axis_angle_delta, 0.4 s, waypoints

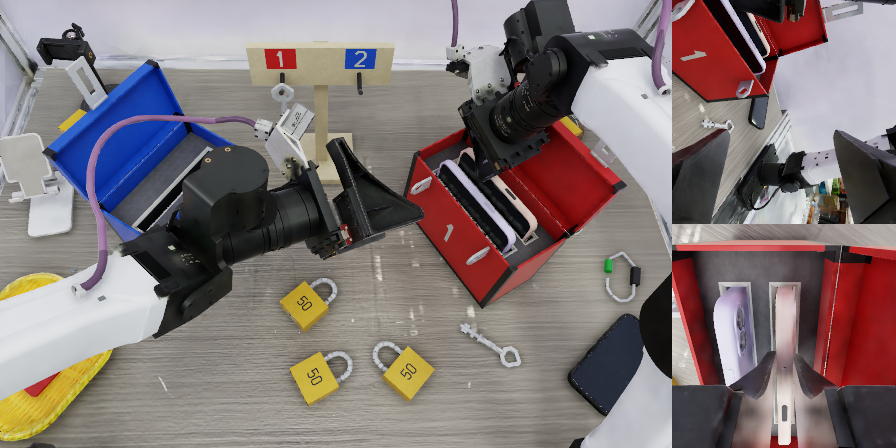R 407 -228 149, 31 18 -93, 51 -86 0, 12. L 277 -72 234, 43 -87 -22, -23 -34 91, 87. Camera 5 0 720, 48 -2 -88, -1 -100 2

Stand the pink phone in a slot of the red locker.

right position: 0.0 0.0 -1.5; rotation: -0.19 0.98 -0.01 1.9; gripper: 2.8
left position: 0.0 0.0 0.0; gripper: 8.7
